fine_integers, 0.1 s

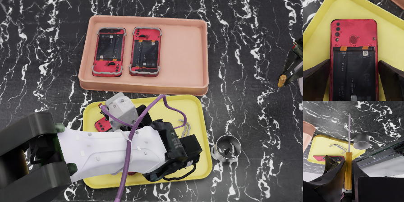R 322 -301 157, -14 19 -97, -82 -57 1, 10. L 230 64 24, 65 49 -58, 60 -80 0, 81. Camera -6 -7 710, 44 0 -90, 1 -100 0
32227,-30086,15718,-26720,14042,3286,1047,22988,6367,2376,-24259,-8078,-12570,8129

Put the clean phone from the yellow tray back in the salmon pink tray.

32221,-30085,15720,-26726,14028,3286,0,23747,5548,9443,-24479,-7939,-12467,6182
